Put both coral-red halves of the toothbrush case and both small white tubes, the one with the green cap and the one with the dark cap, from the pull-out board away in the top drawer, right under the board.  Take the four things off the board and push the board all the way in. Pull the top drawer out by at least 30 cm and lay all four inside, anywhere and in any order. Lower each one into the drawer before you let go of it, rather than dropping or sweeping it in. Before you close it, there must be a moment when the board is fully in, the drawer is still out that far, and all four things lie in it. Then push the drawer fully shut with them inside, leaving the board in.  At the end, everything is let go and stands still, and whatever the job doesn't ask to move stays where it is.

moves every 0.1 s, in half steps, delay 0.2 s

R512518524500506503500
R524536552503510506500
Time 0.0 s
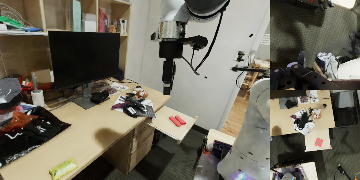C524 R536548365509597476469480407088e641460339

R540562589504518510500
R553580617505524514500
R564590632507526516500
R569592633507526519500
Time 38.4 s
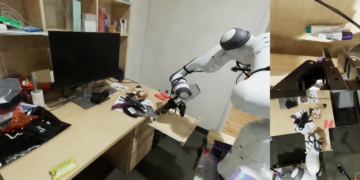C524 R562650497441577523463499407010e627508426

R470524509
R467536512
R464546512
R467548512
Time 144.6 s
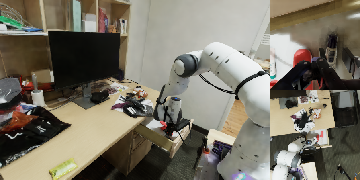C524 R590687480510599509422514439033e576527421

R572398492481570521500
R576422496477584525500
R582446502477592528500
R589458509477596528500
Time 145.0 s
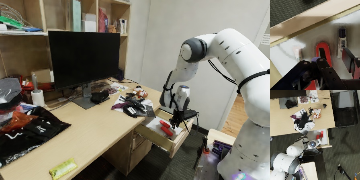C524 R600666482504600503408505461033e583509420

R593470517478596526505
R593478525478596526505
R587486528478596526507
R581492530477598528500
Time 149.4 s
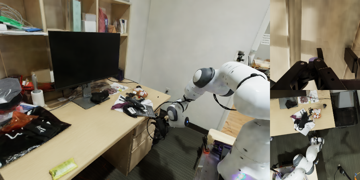C524 R555686522438549562456414524039e610553431

R473524512
R471522511
R473522509
R474524508
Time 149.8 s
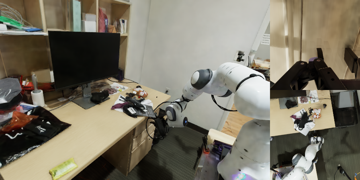C524 R553686524439548562456414523039e608555430

R476522506
R476522506e459532486
R476520506e459530486
R474518505
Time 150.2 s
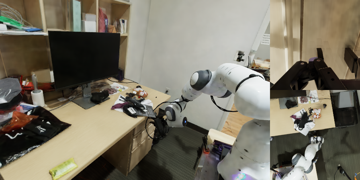C524 R553687525439548563456414524039e607556430

R473516504
R472514502
R472514502
R472514502
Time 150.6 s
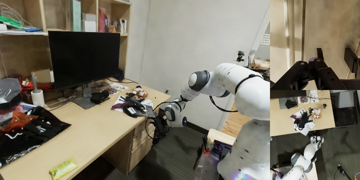C524 R553688525440550562455414525039e605556429

R472514502
R472514502
R487514493
R502514482
R518514472500496506500
R532514461
R552514453498498504510
R565512447500498503510
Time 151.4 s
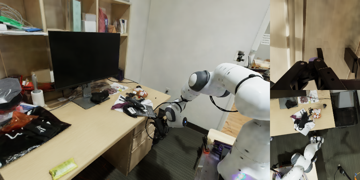C524 R554688524439549563456414524039e606556429

R581512443500496503532e528464509
R591514436500496503523e529466508
R585514439499496501537
R575512443499496501528
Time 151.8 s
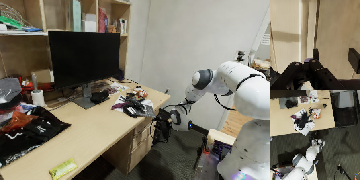C524 R564690519439548563456413524055e610553430

R544506456499496501519
R519502468500494503509
R501500475500494503500
R492500480500492503500
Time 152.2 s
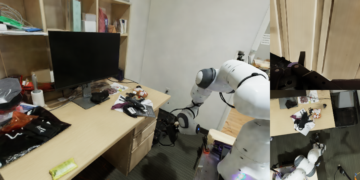C524 R575692514440549564456414525087e615551431

R493502481499492501500
R493504484499494501500
R493506484499494501500
R493504487499494501500
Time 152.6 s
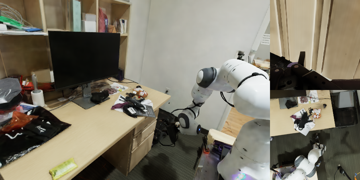C524 R576691513440548564457413525087e615550431

R495502491
hold
hold
hold
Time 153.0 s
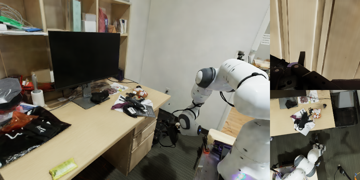C524 R575692511438548562456413523087e614550431

hold
hold
hold
hold
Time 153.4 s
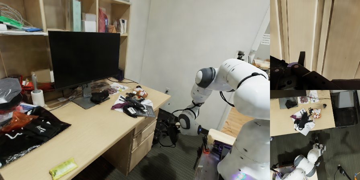C524 R575691511438548562457413524087e614550431

hold
hold
hold
hold
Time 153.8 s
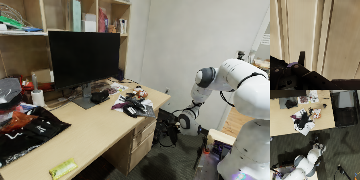C524 R575691511438548562457413524087e614550431

hold
hold
hold
hold
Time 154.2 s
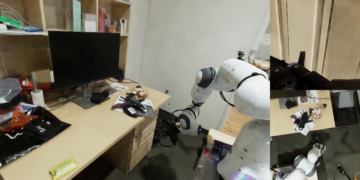C524 R575691511438548562457413524087e614550431

hold
hold
hold
hold
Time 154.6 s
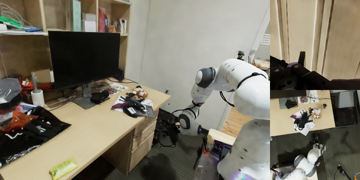C524 R575691511438548562457413524087e614550431

done
